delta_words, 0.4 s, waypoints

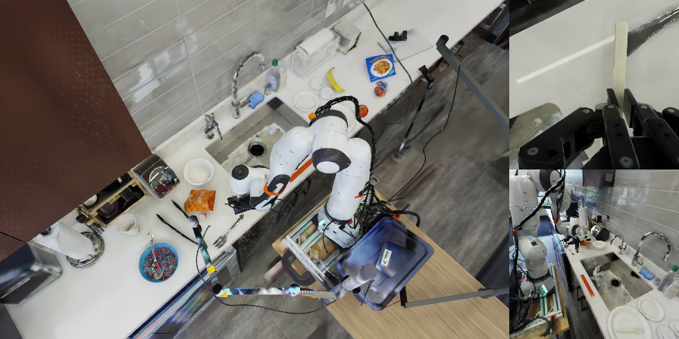R -60 1488 575, -2 100 0, -95 -2 -31, 12. Camera 1713, 0 89 46, 100 0 0

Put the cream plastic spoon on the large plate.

R right 12 up 7 away 2 ccw 1 tipright 1 close 12
